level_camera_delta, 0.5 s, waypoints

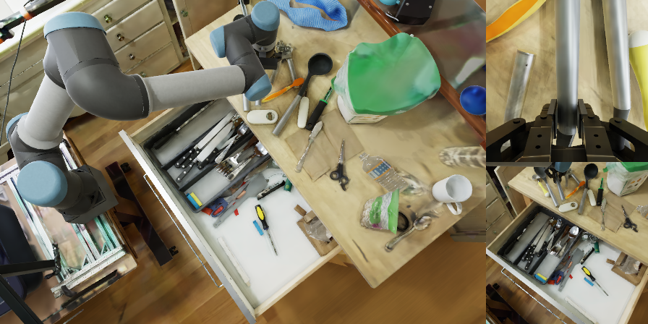R 59 1147 577, 0 100 0, -100 0 6, 17. Camera 1410, 0 98 21, 100 0 0

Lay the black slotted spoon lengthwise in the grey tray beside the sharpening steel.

R478438481498511500483
